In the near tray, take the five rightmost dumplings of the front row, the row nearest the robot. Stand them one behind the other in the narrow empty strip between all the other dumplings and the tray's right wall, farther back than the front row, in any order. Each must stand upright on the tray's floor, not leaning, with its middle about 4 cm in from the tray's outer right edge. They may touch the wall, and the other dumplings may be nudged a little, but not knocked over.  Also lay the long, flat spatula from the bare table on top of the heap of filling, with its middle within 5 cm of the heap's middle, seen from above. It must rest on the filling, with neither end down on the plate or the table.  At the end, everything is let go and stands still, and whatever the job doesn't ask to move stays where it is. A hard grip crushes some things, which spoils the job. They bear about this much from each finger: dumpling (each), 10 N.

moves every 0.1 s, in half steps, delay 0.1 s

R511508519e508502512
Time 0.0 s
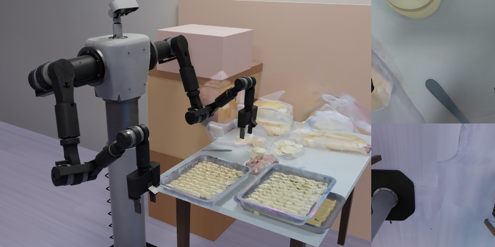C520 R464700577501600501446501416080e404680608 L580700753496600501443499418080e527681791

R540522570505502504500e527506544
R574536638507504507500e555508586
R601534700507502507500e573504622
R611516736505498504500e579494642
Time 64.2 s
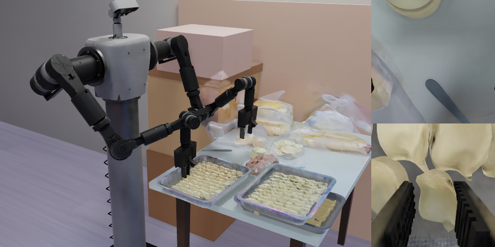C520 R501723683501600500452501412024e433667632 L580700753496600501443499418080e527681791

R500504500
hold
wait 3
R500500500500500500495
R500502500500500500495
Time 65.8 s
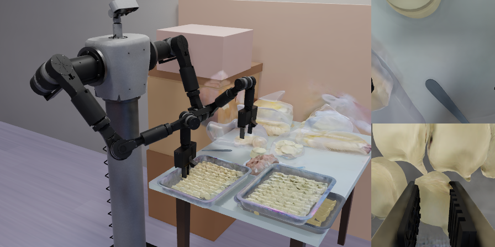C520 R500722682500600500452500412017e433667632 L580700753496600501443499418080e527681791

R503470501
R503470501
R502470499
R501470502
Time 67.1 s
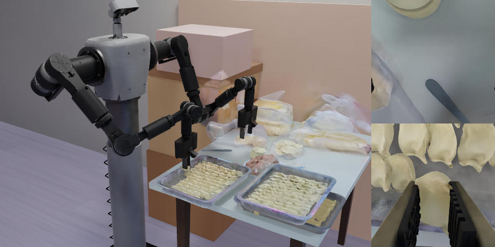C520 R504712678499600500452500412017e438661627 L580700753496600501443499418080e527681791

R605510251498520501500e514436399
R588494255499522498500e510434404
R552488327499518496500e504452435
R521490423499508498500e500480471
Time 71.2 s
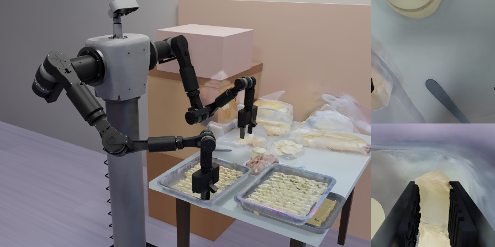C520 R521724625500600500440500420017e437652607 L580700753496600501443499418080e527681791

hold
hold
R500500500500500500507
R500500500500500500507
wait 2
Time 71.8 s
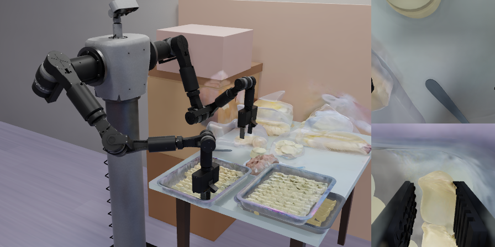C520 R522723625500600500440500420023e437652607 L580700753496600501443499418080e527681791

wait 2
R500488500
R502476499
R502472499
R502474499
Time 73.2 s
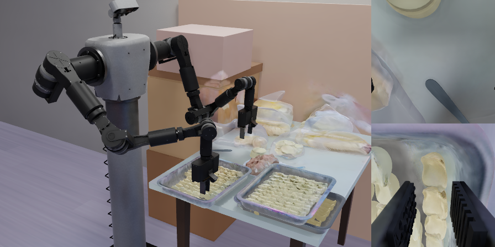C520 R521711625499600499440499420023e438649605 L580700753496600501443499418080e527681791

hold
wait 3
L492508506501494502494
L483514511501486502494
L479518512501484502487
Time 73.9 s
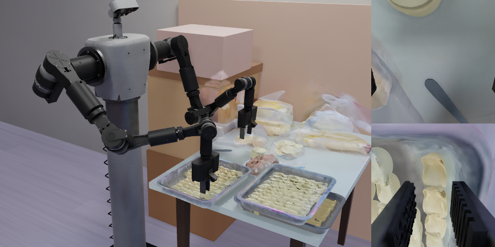C520 R521711625499600499440499420023e438648605 L579701754496600501445499416076e526681791

L479518512499484503487
L486512507499490503487
L486512507501490502487
L483514511501486502487
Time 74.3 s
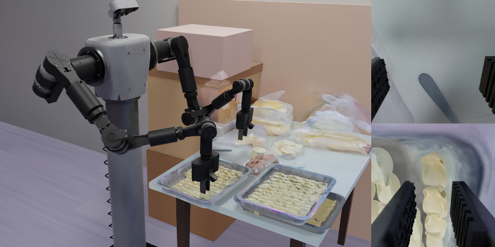C520 R521711625499600499440499420023e438648605 L576704756495600501454499411057e522683791

L477518513501486502487
L477518513501486502487e467512491
L486512507499490503491e476506490
L484512506499490503500
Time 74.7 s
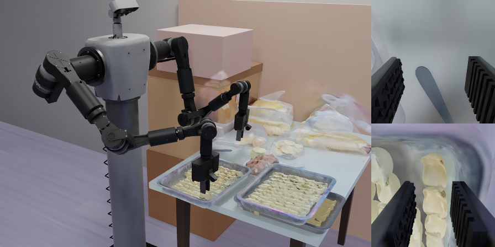C520 R521711625499600499440499420023e438648605 L572707758494600501463499407039e516686791

L483514511501486502500
L479518512502484503500
L479518512502484503500
L486512507499492503500
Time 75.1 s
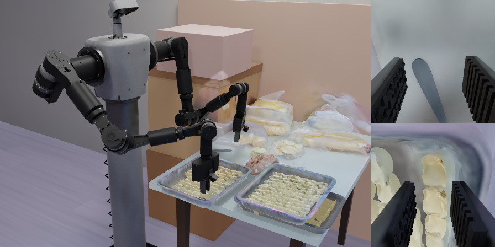C520 R521711625499600499440499420023e438648605 L569710760492600502473499404037e512687790

L487510506498492501500
L487512509500488500500
L485514510501488502500
L485512510501490502500
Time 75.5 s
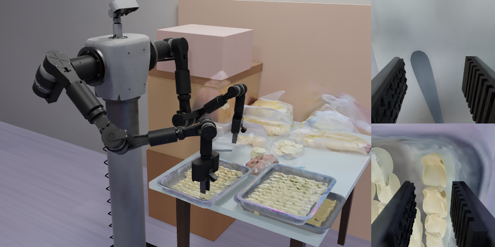C520 R521711625499600499440499420023e438648605 L566713762491600501481499402036e508688790

L486510507501492502500
L487510506501492502500
L492508506501494502500
L493506504500494500500e496504512
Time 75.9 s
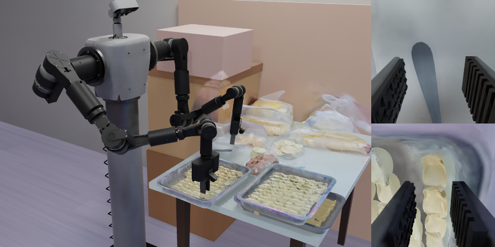C520 R521711625499600499440499420023e438648605 L564715764490599501486500401036e505689790

L493506504500494500500e497504514
L493506507501494502500
L493506504
L493506504500496500500
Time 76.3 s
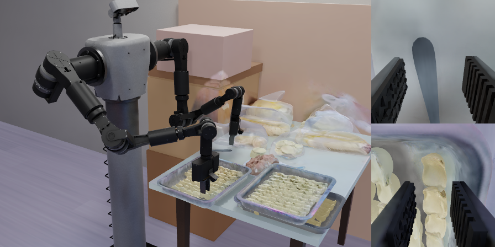C520 R521711625499600499440499420023e438648605 L562716764489599501490500400036e504690792

L493506504500494500500
L495504503
L494504502501496502500
L497504502
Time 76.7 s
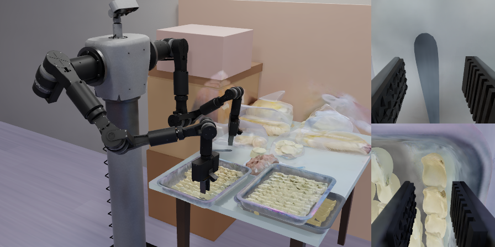C520 R521711625499600499440499420023e438648605 L561717765489599501493500400036e503690792

L497502502e501502512
L497502502498498501500e498502508
L498504504500496500500
L497504502
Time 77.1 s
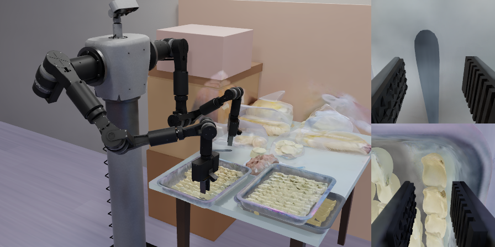C520 R521711625499600499440499420023e438648605 L561717765488599500495500400036e502691793

L495504503
L495502503500498500500
L496502501498496501500
L494502499e495500496
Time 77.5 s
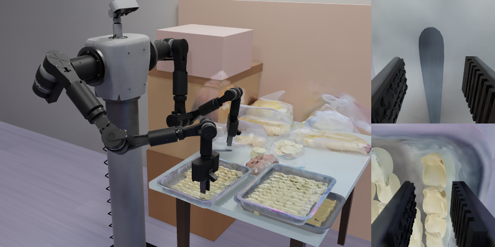C520 R521711625499600499440499420023e438648605 L560718766488599500498500400036e499691790

L496504501500496500500
L496502498e499502506
Le504502509
Le506502513
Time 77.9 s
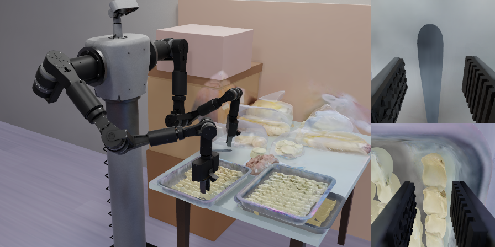C520 R521711625499600499440499420023e438648605 L559718766488599500499500400036e497690788

Le506502513
Le506502513
L491508501
L482514502
L474514498
L475514495
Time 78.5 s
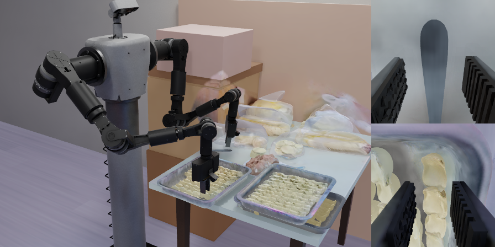C520 R521711625499600499440499420023e438648605 L558720767489599500499500400036e493690784

L477512494e467492469
L480512499
L482510498e475492478
L483508497e479494483
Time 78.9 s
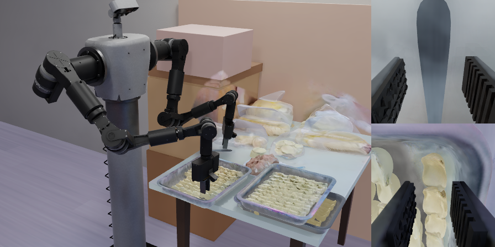C520 R521711625499600499440499420023e438648605 L554722767489599500499500400036e486687776

L485508496e486498493
L487508499
L489508502
L491506501
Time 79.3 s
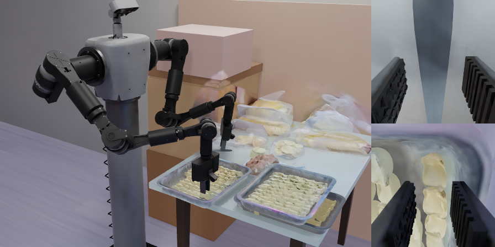C520 R521711625499600499440499420023e438648605 L551724767488599500499500400036e482687774

L493504500
L493506500
L494506502
L494504502
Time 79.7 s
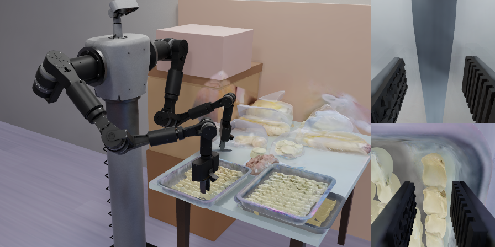C520 R521711625499600499440499420023e438648605 L550726767487599501500501400036e481687775

L496504501
L496504501
L494504502
L496504501
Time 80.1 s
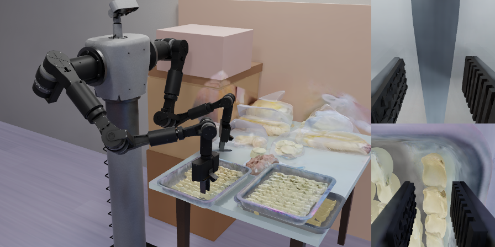C520 R521711625499600499440499420023e438648605 L549726767487599501500501400036e480687775

L494504499
L496502501
L496502501
L496504501
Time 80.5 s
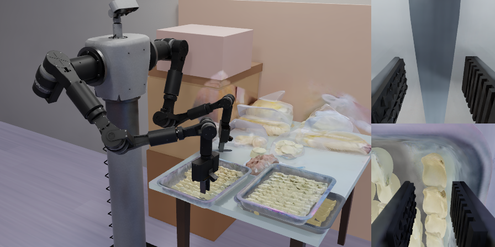C520 R521711625499600499440499420023e438648605 L549727767487599501500501400036e479688776

L494504502
L494504502
L496502501
L496502501
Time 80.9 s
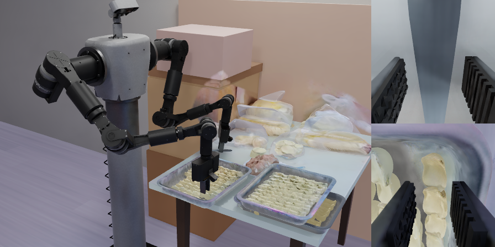C520 R521711625499600499440499420023e438648605 L549728767488599500500500400036e479688776

L496502501
L496502501
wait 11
L497502499500500500494
L497502499500500500494
L497500499500500500487
L498498501501500502487
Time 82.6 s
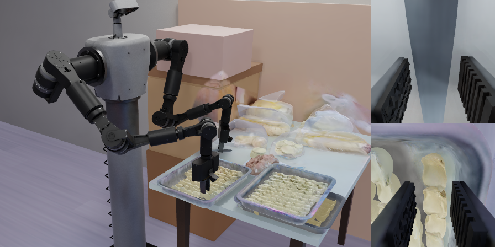C520 R521711625499600499440499420023e438648605 L548728767488599500499500400028e479688776

L496498498499500503487
L499498503500500500488e492494488
L500498500500498500488e491494487
L499500498500500500494
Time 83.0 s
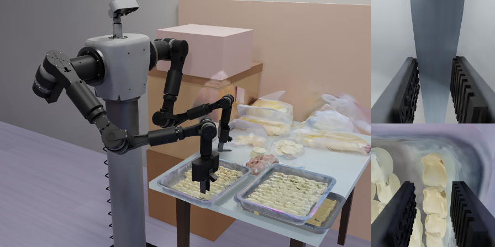C520 R521711625499600499440499420023e438648605 L548728767487599500500500400021e479688777

L500500500500502500494
L499500498500500500494
L500500500500500500504
L502490496
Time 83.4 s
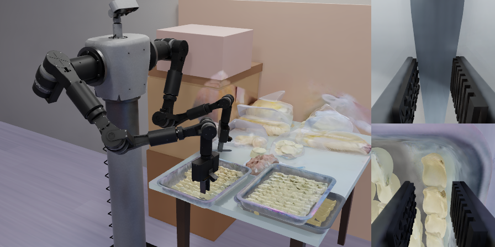C520 R521711625499600499440499420023e438648605 L548727767487599501500500400021e479688776

L507478493
L508480490
L509480489
L510478486
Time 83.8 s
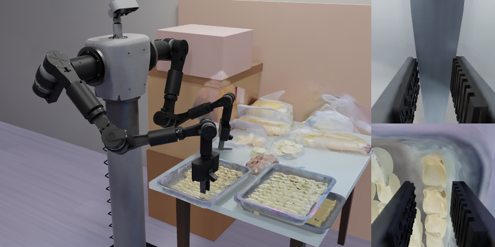C520 R521711625499600499440499420023e438648605 L549724766487599501499501400021e481687775

L512476485
L512476485
L513476484
L514476486e518492483
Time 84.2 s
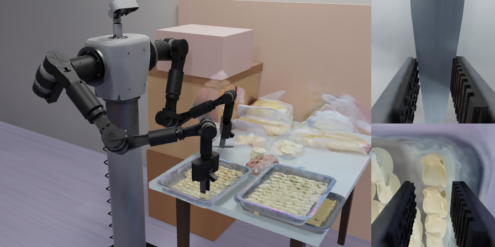C520 R521711625499600499440499420023e438648605 L551719762486599500500500400021e485686773

L510486493e507490478
L505484487
L510480486
L513476484e533506516
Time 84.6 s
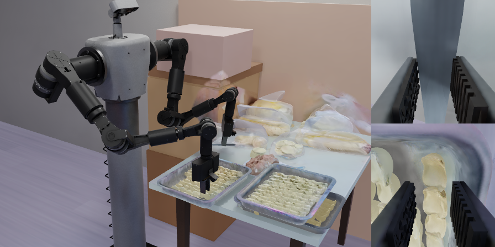C520 R521711625499600499440499420023e438648605 L553715760487599500499500400021e489685771

L513476484e538510528
L516478492
L515478487
L514478486
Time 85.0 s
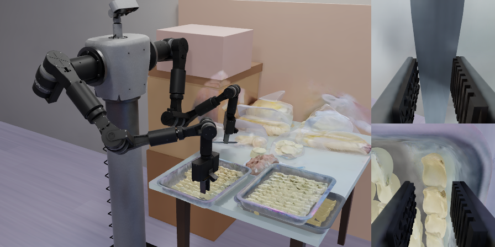C520 R521711625499600499440499420023e438648605 L555711758487599501499500400021e494686773

L512476485e536502517
L512476485e539504522
L516476492
L514476488
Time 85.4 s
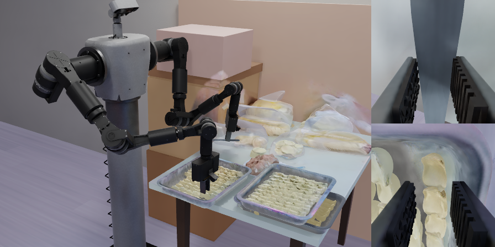C520 R521711625499600499440499420023e438648605 L557707755487599501499500400021e500685774

L512476485
L512476485e531494506
L508484490e528500517
L506494501
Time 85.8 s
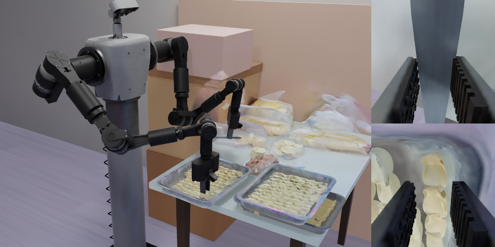C520 R521711625499600499440499420023e438648605 L559702752486599500499500400021e505683773

hold
hold
hold
L506498491499502498500e504498499
L520496469498510497500e518492495
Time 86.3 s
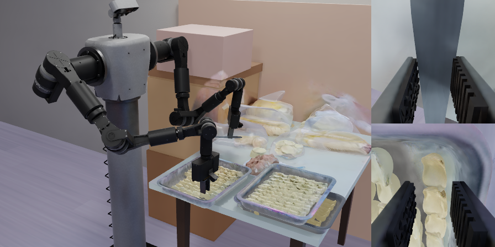C520 R521711625499600499440499420023e438648605 L559702751487599500499500400021e508683774

L536494439497518495500e538484491
L550492413496526493500e557476491
L558490393494532492500e571466488
L560488382497534492500e582456486
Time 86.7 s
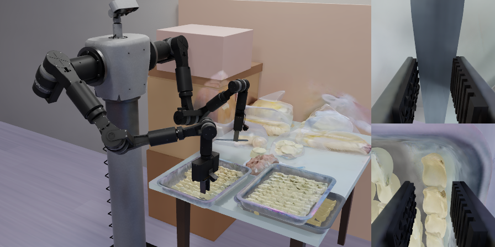C520 R521711625499600499440499420023e438648605 L567701737490600499484497401021e515679773

L557488380498534494500e591444485
L553492385499534496500e596436486
L550498399503528498500e596426488
L551502418504522499500e594420490
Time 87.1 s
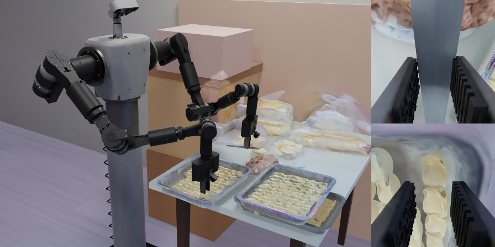C520 R521711625499600499440499420023e438648605 L578701709492600499458496410021e535666770

L554504440506514501500e588414491
L558506464508506502500e580414494
L561506483508500502500e573414497
L564504498507494500500e562418502
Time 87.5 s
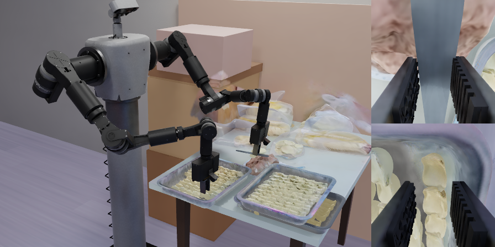C520 R521711625499600499440499420023e438648605 L586703699490599502452497413021e549652768

L563500508506490501500e550428503
L558496514504490499500e540438502
L545494513503490498500e528454503
L529496512502494499500e516472502
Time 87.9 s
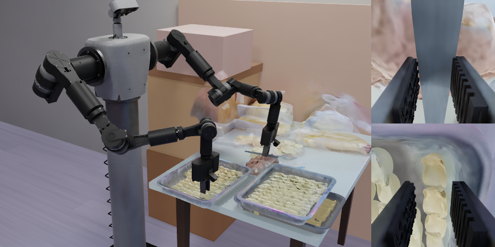C520 R521711625499600499440499420023e438648605 L598703700489599505458500409021e559638769

L513496505e507486500
hold
hold
hold
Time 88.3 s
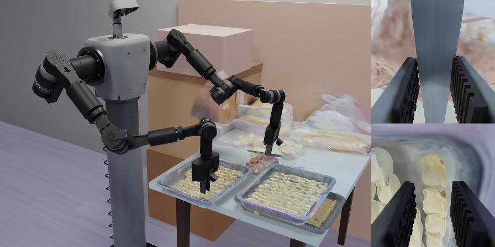C520 R521711625499600499440499420023e438648605 L600703701489599505459500409021e561636769

hold
L500504500
L500506500
L500508500
L500506500
L500506500
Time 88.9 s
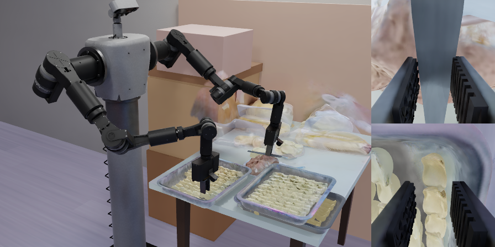C520 R521711625499600499440499420023e438648605 L600704701489599505459500409021e561636769

L500506500
L498506501
L498506501
L500506500
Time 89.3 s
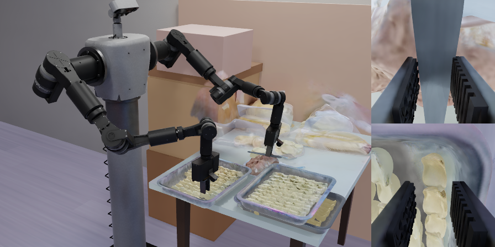C520 R521711625499600499440499420023e438648605 L600705701489599505459500409021e561636769

L500504500
L500504500
L499506498
L500506500
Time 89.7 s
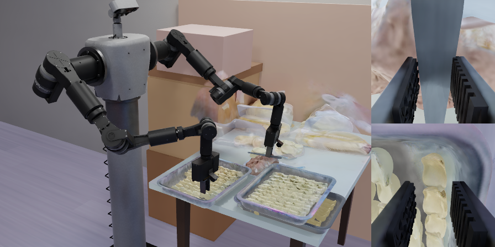C520 R521711625499600499440499420023e438648605 L600706701489599505459500409021e561636769

L498506501
L498504501
hold
hold
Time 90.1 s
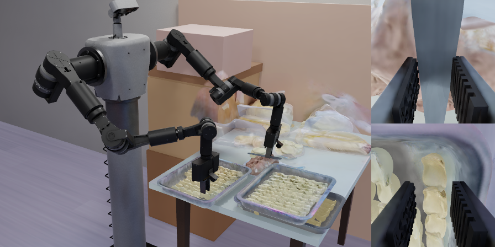C520 R521711625499600499440499420023e438648605 L600707701489599505459500409021e560637769

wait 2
L500502500500500500524
L500500500500500500524
L500500500500500500512
hold
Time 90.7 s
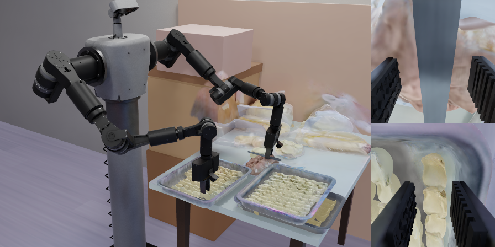C520 R521711625499600499440499420023e438648605 L600707701489599505459500409044e560637769

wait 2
L500488500
L500476500
L502470499
L502470499
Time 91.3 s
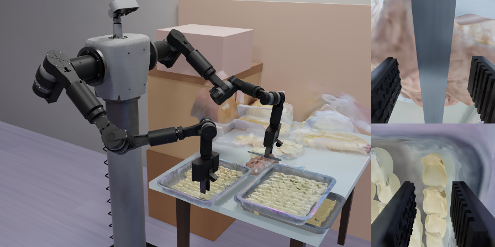C520 R521711625499600499440499420023e438648605 L600704701489599505459500409044e561636769

L502480499
L498480501
L497476502
L497472502
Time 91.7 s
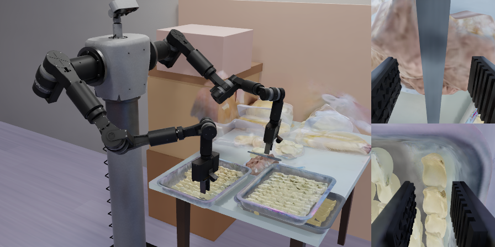C520 R521711625499600499440499420023e438648605 L599700701489599505459500409044e561635770

L497470502
L497472502
L495472503
L496470505
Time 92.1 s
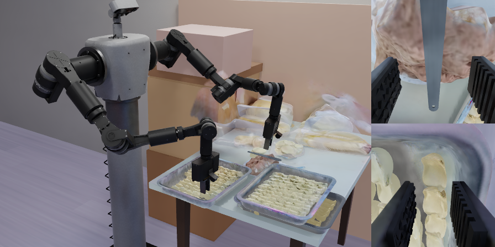C520 R521711625499600499440499420023e438648605 L598694702489599505459500409044e562634771

L498474504
L500486500
hold
hold
